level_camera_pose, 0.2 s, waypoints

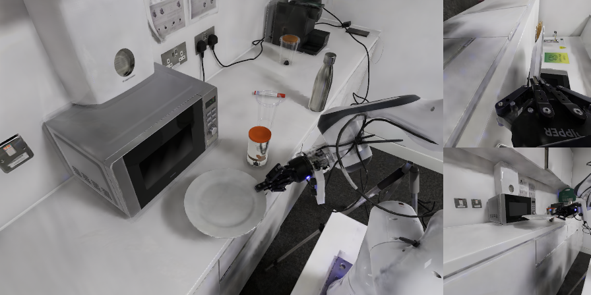R 110 695 524, -90 25 -35, -23 -97 -10, 5. Camera 769, 0 70 71, 100 1 0
R527674381410525465477403490005

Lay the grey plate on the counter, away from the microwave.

R528674381410524464477403491000
